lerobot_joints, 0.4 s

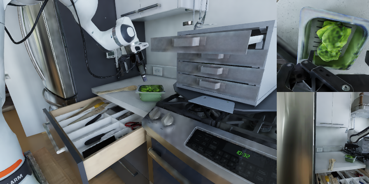R joints -9 16 19 -106 -23 131 64, 672 60 123, 21 -18 -96, 67 75 0, 88. Camera 60 -500 339, 66 67 -33, 69 -72 -7
{"j1.pos": -9.4, "j2.pos": 15.9, "j3.pos": 19.4, "j4.pos": -105.8, "j5.pos": -23.3, "j6.pos": 131.3, "j7.pos": 64.1, "grip.pos": 100}

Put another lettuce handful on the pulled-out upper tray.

{"j1.pos": -9.1, "j2.pos": 15.8, "j3.pos": 18.9, "j4.pos": -106.7, "j5.pos": -24.3, "j6.pos": 132.0, "j7.pos": 65.2, "grip.pos": 100}
